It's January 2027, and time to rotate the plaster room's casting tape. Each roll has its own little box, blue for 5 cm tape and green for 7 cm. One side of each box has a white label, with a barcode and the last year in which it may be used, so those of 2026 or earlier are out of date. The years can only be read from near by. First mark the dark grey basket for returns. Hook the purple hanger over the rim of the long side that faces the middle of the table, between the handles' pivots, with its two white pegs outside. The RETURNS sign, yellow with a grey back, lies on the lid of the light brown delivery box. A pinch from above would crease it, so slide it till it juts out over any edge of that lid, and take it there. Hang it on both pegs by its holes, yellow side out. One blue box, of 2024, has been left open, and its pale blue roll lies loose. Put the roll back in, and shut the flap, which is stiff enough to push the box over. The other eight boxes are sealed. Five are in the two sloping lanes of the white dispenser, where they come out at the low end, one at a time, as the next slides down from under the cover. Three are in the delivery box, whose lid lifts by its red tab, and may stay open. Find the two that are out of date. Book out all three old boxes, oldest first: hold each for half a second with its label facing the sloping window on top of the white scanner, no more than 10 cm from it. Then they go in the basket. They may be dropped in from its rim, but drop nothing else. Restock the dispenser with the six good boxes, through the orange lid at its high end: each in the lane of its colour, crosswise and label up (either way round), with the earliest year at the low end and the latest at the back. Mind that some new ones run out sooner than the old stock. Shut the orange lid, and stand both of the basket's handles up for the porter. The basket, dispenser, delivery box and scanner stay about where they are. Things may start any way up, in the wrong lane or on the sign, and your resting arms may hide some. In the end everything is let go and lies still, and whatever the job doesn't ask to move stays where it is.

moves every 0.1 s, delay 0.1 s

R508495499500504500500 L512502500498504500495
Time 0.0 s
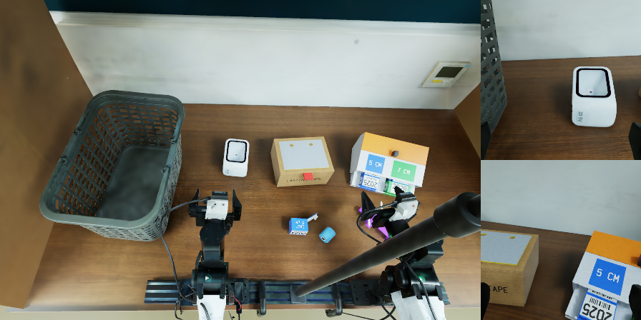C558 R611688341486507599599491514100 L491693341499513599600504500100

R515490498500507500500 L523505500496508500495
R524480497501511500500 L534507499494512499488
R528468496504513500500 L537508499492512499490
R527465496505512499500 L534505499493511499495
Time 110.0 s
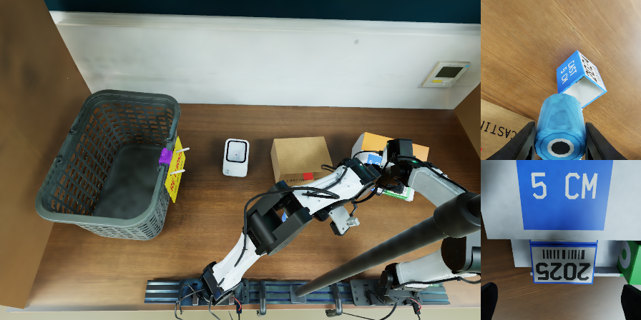C558 R625716364510592538596500474089 L563707333479597512429493430035

L484496502511498505500
L487497504510498504500
L489498505509499503500
L490498504508499503500
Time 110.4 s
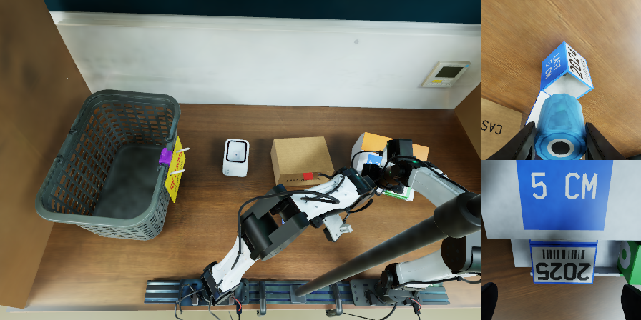C558 R625716364510592538596500474089 L558709330473595519430495428035

L491497504508500502500
L491497504508500502500
L491497504507500502500
L492497505507500502500
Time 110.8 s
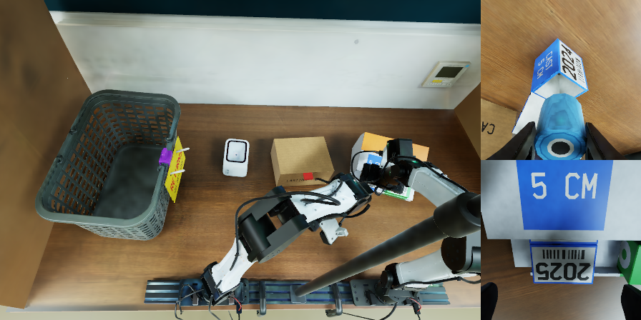C558 R625716364510592538596500474089 L556711330472593522431496428035

L494495506506500501500
L496493506505500501500
L498492506505500501500
L498492506505500501500
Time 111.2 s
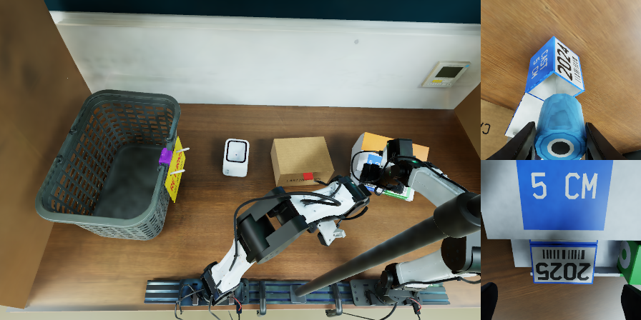C558 R625716364510592538596500474089 L555712329471593523431496428035

L498492506505500500500
L498493506505500500500
L498493505504500500500
L499496503
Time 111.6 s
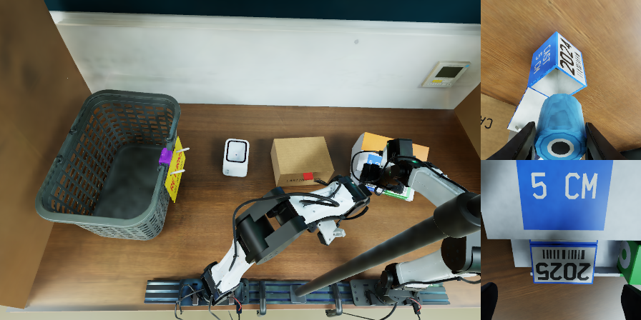C558 R625716364510592538596500474089 L554711330471592525431498428035

L499499502
hold
hold
hold
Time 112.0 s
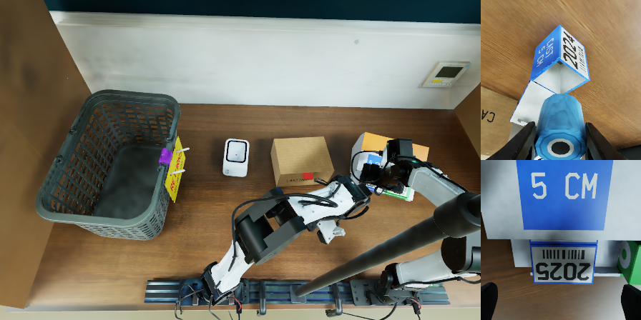C558 R625716364510592538596500474089 L554710331471591528431500428035

hold
L501504499
L502507499
L502510499
L502512499
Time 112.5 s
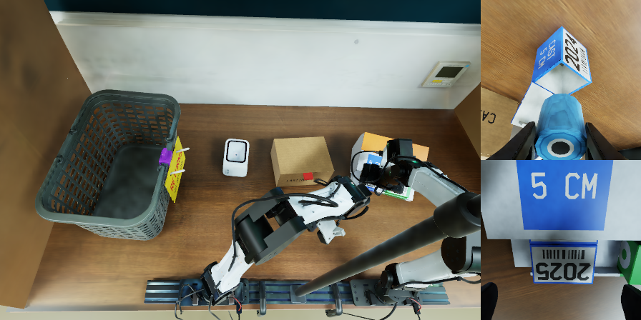C558 R625716364510592538596500474089 L555711331471592528431501428035

L501513498
L500515498
L500516498
L499517498
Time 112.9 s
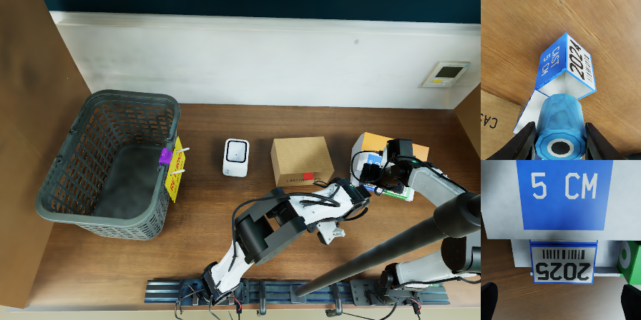C558 R625716364510592538596500474089 L555713331473592529431502428035

L499515498498500503500
L498513497498500503500
L501511496498500503500
L502511495498500503500
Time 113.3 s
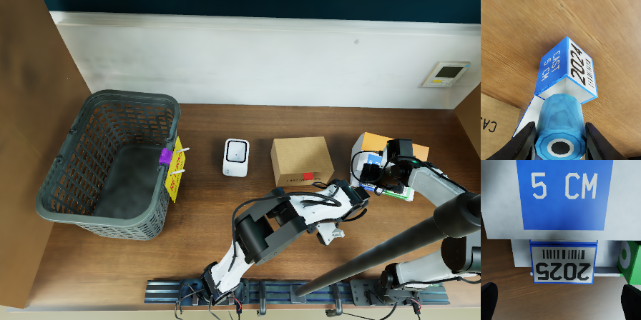C558 R625716364510592538596500474089 L555714331473592529431503428035

L502511496496500501500
L502511497494499499500
L502511497490499495500
L502511496487500492500
